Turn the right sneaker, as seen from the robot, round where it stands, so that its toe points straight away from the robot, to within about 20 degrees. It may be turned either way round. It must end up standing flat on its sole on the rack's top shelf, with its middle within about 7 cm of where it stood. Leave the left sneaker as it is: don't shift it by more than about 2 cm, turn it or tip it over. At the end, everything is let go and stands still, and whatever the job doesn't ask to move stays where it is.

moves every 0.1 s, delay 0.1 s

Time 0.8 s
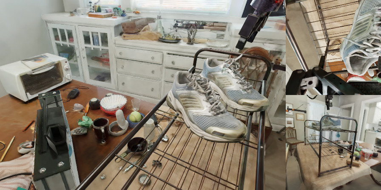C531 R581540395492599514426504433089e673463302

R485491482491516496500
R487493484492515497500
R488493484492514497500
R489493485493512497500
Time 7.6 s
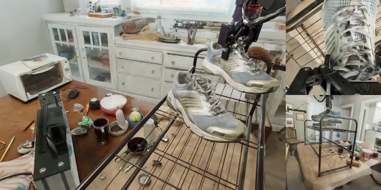C531 R573542388500600500409500459075e662461309

R503442502
R501455502
R499471503
R498483502
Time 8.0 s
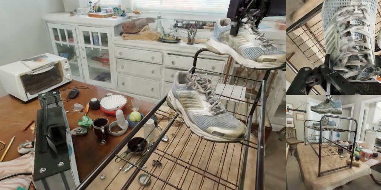C531 R574528388499600501409499459075e664461307

R498490502
R498493502
R497493502
R497493503
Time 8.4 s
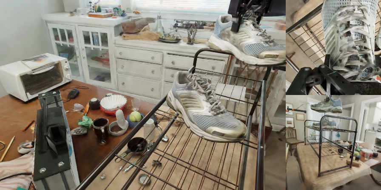C531 R574527388499600500409500459075e664461307

R497493503
R497495503
R498498502
hold
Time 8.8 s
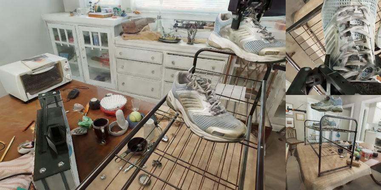C531 R574526388499600500409500458075e663461307

hold
hold
hold
hold
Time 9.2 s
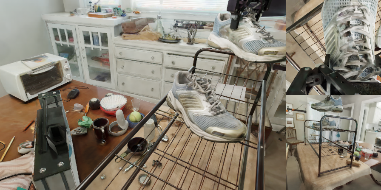C531 R574526389500600500409500458075e662461308

hold
R500500499500513500490
R500500499500525500490
R500500499500544500490
R500500499500558500490
R500500498500566500490
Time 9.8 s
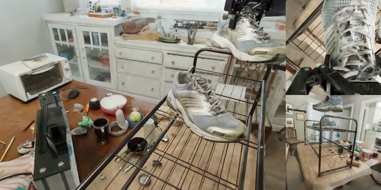C531 R574526389501600501400501491075e662461307

R499499497499569501490
R498499496499571502490
R497499496499572502490
R497499495499572502490
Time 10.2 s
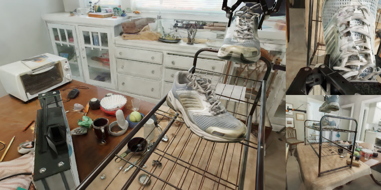C531 R574526390502600501424501565075e659461305

R498500495499572502490
R498500495499572503490
R498500495499573503490
R498499495499568503490
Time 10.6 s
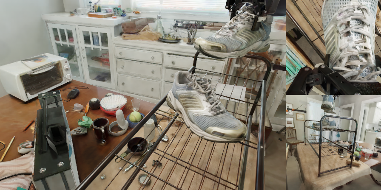C531 R574526390502600501476500597075e657461303

R499498494499562503490
R499503494499551502490
R499508494499542502490
R498523494499531502490
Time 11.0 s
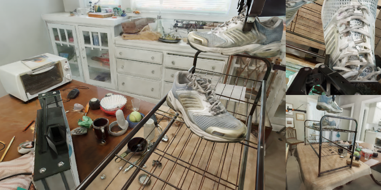C531 R574527390502600501529499596075e654461302

R498537494499522503490e491503483
R498539496500516503490e490504482
R499544497501511503490
R500546498501508503490
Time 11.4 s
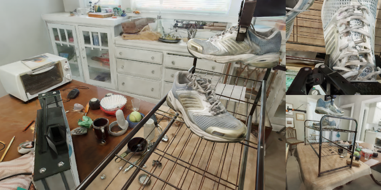C531 R573536389504600499543500590075e652461301

R500549498501506504490
R500539498501505504490e492503485
R500537498501505504490e490503486
R500533499501505504490
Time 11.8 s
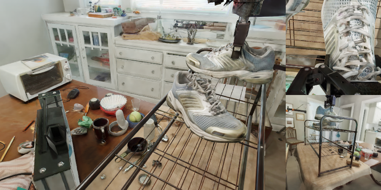C531 R573548388503600499546500589075e650462300

R500531500502503504490
R501527500501503503490
R500524500501502503490
R499520501501503504490e489503489
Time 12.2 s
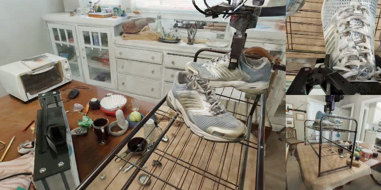C531 R574556388504600499546499589075e648462299

R499517501501503504490e488504488
R500515502501502503490
R501514502501502503490
R501513501501502503490
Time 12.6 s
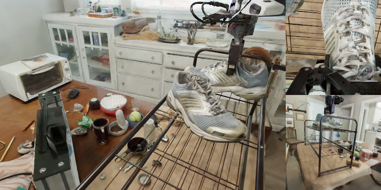C531 R573560388503600499546499589075e646462299

R500513501501502504490e491504488
R500511501501502504490e491504488
R500508502501503503490
R502505502502503503490
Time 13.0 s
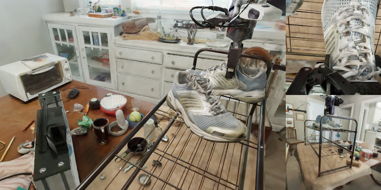C531 R573562388503600498546500589075e644462299

R501503502502503503490
R501502502502502503490
R501502501502502503490
R503502501502502502490
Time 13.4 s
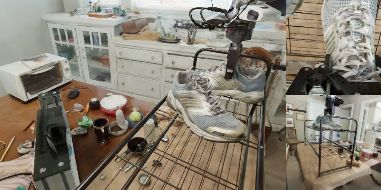C531 R573563388501600498547501588075e643463298

R503501500
R503501500
R502500500
hold
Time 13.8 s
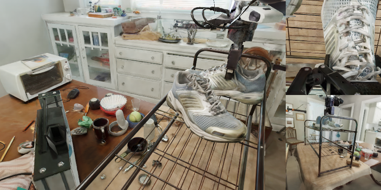C531 R573563388501600500548500588075e643463296

hold
hold
hold
R499500500499500500514
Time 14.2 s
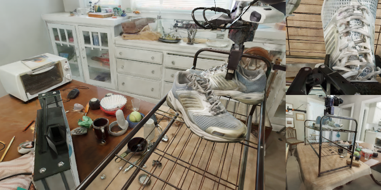C531 R574563388501600500548499588075e643463296

R499499500499500500514
R499499500499500500514
R499499500499500500508
R499489500e494503492
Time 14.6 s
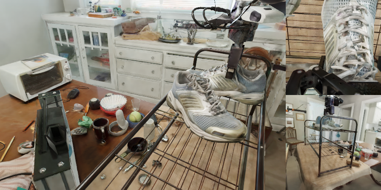C531 R574563388500600501548499588089e643463295

R500479499e493504487
R500458498
R501441497
R500435496
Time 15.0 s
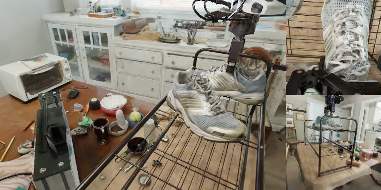C531 R573554389500600500548500588089e642464293

R501436496
R503452497e496504489
R504467498e494503493
R505484499
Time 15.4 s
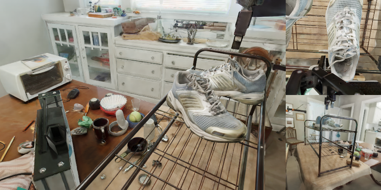C531 R572537389500600501548499588089e642465289

R504494499
R503500498
R502501497
R502501497
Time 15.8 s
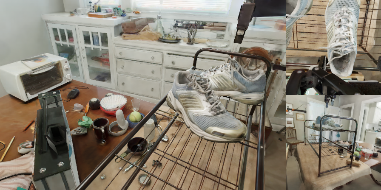C531 R573536389500600501548499588089e641466289

R502500497
R502500499
hold
hold
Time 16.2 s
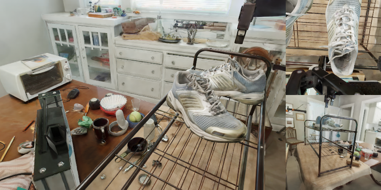C531 R574536388501600500548500588089e640466289

hold
hold
hold
hold
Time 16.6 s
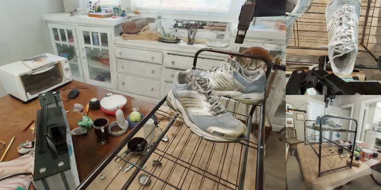C531 R574536388501600500548500588089e640466289

hold
hold
hold
hold
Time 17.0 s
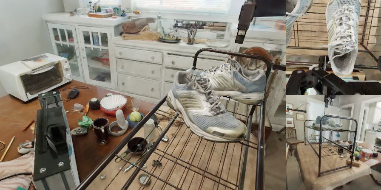C531 R574536388501600500548500588089e640466289

hold
hold
hold
hold
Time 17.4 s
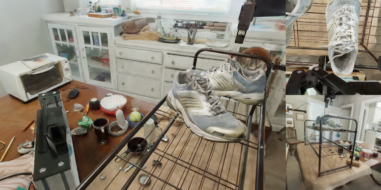C531 R574536388501600500548500588089e640466289

hold
hold
hold
hold
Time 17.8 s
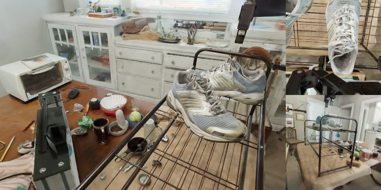C531 R574536388501600500548500588089e640466289

done
